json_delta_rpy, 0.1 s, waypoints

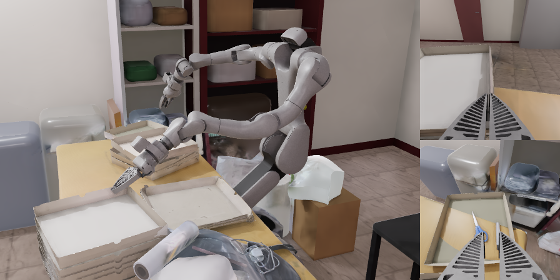R 396 -779 215, 23 -57 -79, -93 -37 0, 30. L 836 214 199, 82 19 -54, 19 -98 -5, 3. Camera 1007 1685 919, -33 -88 -34, -94 35 0

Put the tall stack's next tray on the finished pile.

{"right": {"position": {"x": 0.1, "y": -0.1, "z": 0.2}, "rotation": {"roll": 0.0, "pitch": -0.3, "yaw": 0.2}}, "left": {"position": {"x": -0.4, "y": -0.7, "z": 9.4}, "rotation": {"roll": 0.1, "pitch": 0.2, "yaw": 0.1}, "grip": 0.00}}
